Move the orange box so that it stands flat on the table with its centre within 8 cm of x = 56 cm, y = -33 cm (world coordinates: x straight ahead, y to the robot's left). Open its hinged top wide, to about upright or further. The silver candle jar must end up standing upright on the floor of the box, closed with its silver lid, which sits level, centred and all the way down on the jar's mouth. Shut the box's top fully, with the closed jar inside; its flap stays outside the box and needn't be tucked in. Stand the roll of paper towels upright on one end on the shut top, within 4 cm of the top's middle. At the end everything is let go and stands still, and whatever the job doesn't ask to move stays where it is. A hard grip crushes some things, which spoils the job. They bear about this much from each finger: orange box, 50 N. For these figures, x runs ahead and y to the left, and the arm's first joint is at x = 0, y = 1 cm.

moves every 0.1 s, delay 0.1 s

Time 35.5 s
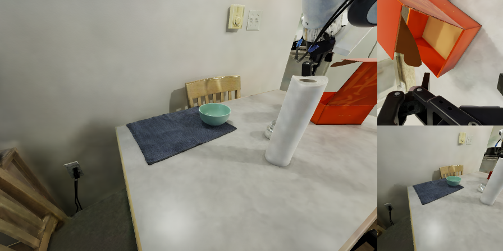C530 R626531403554578531428562468088e652422297

R473534490481520517500
R471535489480520518500
R470535489480520518500
R467536488480520518500
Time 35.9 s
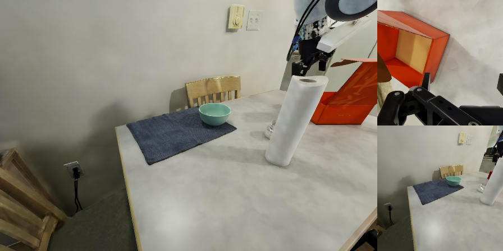C530 R620537400545589513415547475088e653425303

R463538486480519518500
R460540484480520519500
R458541483480520519500
R457540483480521519500
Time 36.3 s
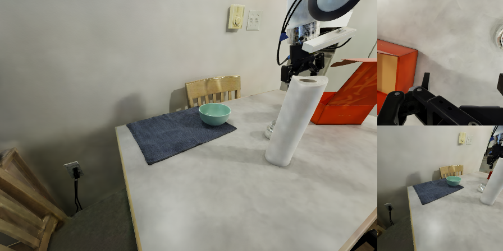C530 R610546397529596494405528486088e653430312

R456539484481521519500
R455538484481521519500
R454538485482521520500
R465529489486516515500
